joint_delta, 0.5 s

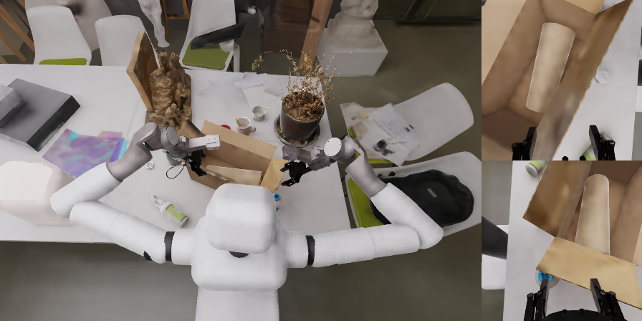R joints 140 78 -129 -120 53 33 68, 306 -172 307, 0 58 -82, 100 -2 -2, 55. L joints -116 68 90 -122 -41 61 -74, 332 152 343, 13 -38 -92, -99 -11 -9, 70. Camera -140 2 1215, 49 0 -87, 3 -100 1

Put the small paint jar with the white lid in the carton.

R480596465545455336598501 L445445532465463513457501
